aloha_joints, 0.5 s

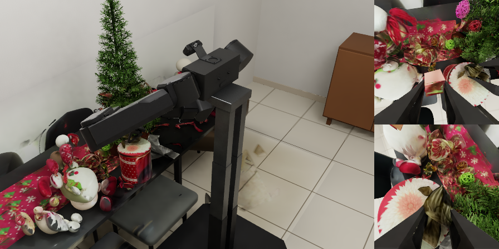R joints -27 -5 59 -86 -24 5 69, 450 200 955, 20 54 -82, 92 -38 -3, 38. L joints 63 -77 -94 128 85 44 -34, 449 333 1036, 46 -6 -89, -14 -99 0, 36. Torso joints 0. Base. Camera -717 1192 2069, 52 -64 -56, -78 -63 0
[1.093, -1.348, -1.647, 2.238, 1.488, 0.769, -0.597, 0.36, -0.467, -0.096, 1.023, -1.498, -0.413, 0.088, 1.202, 0.38, 0.000, 0.000, 0.000, 0.000]

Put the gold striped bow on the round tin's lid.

[1.093, -1.348, -1.647, 2.238, 1.488, 0.769, -0.597, 0.32, -0.483, -0.089, 1.068, -1.508, -0.436, 0.043, 1.196, 0.51, 0.000, 0.000, 0.000, 0.000]
